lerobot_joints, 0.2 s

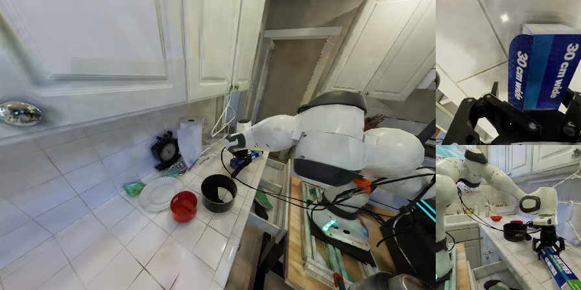R joints 59 61 -70 -129 65 131 62, 480 -167 24, -8 -21 -97, 92 -40 1, 88. Camera 321 561 584, 39 -76 -51, -87 -49 7
{"j1.pos": 59.3, "j2.pos": 61.5, "j3.pos": -70.0, "j4.pos": -129.1, "j5.pos": 64.7, "j6.pos": 130.9, "j7.pos": 62.4, "grip.pos": 100}

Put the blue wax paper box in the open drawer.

{"j1.pos": 58.5, "j2.pos": 62.9, "j3.pos": -69.7, "j4.pos": -127.8, "j5.pos": 63.6, "j6.pos": 130.3, "j7.pos": 63.1, "grip.pos": 100}
